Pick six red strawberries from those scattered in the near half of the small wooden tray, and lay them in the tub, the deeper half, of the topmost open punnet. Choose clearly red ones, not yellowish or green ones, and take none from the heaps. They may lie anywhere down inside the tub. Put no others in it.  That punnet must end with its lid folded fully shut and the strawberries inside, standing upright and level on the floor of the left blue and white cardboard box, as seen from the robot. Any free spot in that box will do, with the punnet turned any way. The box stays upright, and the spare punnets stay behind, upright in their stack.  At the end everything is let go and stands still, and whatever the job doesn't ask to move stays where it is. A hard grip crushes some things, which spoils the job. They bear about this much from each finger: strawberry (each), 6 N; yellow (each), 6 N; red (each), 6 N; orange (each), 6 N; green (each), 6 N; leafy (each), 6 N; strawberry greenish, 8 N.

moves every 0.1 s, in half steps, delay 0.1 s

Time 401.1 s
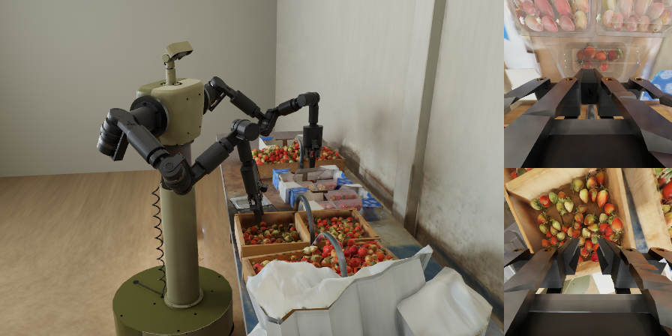C520 R512682621520598504484508402025e449630575 L580693776501600499402501479000e530635817

L497534475503500501500
L496526484
L498518490
L500516494
L498518494
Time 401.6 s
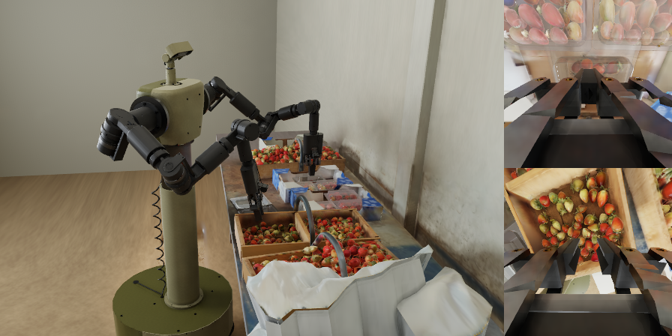C520 R512682621520598504484508402025e449630575 L580699772501600500402501479000e529638813

L499510496
hold
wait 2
L500486500
L500472500
L496444508502500499540
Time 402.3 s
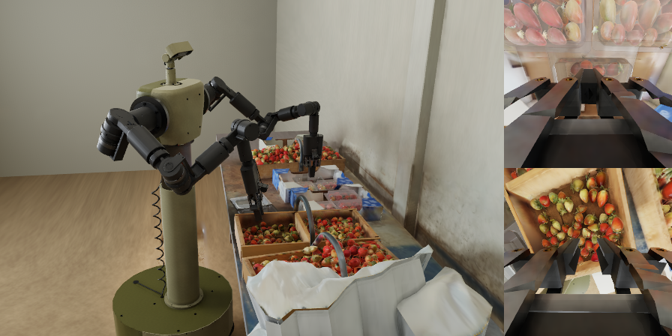C520 R512682621520598504484508402025e449630575 L580699772501600500402501479000e529637813

L492420518502500499540
L489410521500500500540
L487408524500500500540
L492424520499502498538
L495444515499502498527
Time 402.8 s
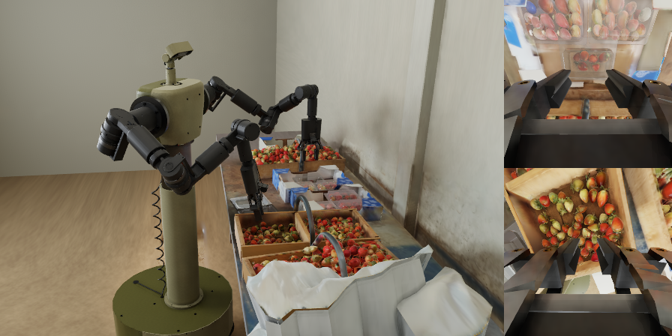C520 R512682621520598504484508402025e449630575 L577679776501600501402501479059e532630814

L496472508500500500512
L499492503
hold
hold
hold
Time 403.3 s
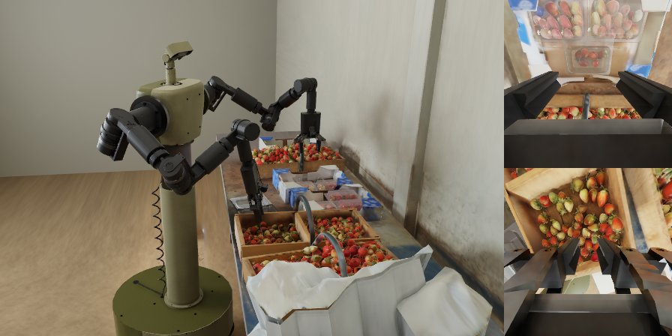C520 R512682621520598504484508402025e449630575 L577673778501600501402501479077e533627815

hold
hold
hold
hold
hold
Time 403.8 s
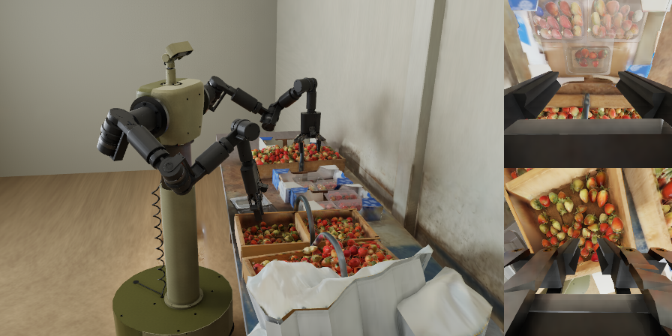C520 R512682621520598504484508402025e449630575 L577673778501600501402501479077e533627815

hold
hold
hold
hold
hold
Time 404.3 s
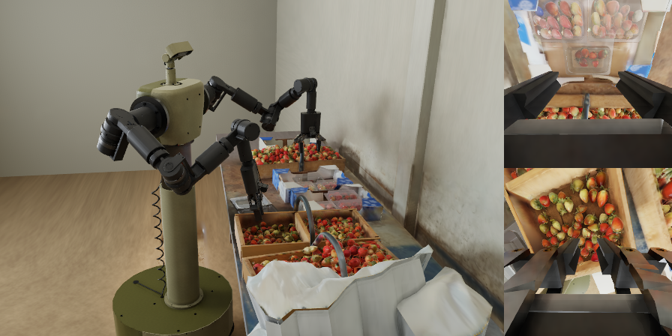C520 R512682621520598504484508402025e449630575 L577673778501600501402501479077e533627815

done
